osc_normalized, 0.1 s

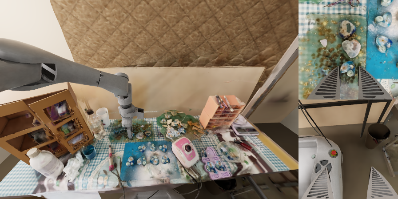R 25 -341 -198, 49 2 -87, -1 -100 -3, 119. L 483 151 29, -1 0 -100, -100 -8 1, 50. Base. Camera 53 27 618, 81 0 -58, 0 -100 0

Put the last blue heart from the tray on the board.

[0.000, 0.000, 0.000, 0.000, 0.000, 0.000, -0.98, -0.001, 0.001, -0.015, 0.000, 0.000, 0.000, 0.15, 0.000, 0.000, 0.000]
